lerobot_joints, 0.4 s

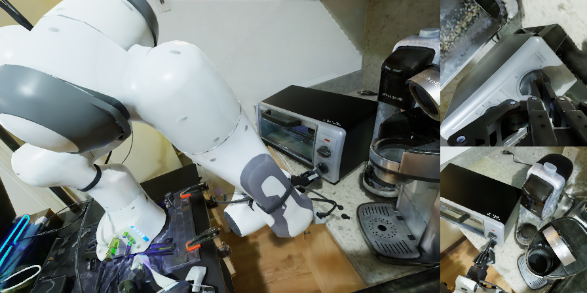R joints -58 47 30 -133 127 123 123, 575 -59 80, 91 35 -22, -40 61 -69, 11. Camera 273 -509 588, 6 84 -54, 93 -25 -28
{"j1.pos": -57.7, "j2.pos": 47.5, "j3.pos": 30.4, "j4.pos": -133.1, "j5.pos": 126.7, "j6.pos": 122.9, "j7.pos": 123.1, "grip.pos": 12}

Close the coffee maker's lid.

{"j1.pos": -59.3, "j2.pos": 45.9, "j3.pos": 30.6, "j4.pos": -135.1, "j5.pos": 126.0, "j6.pos": 122.9, "j7.pos": 123.1, "grip.pos": 45}
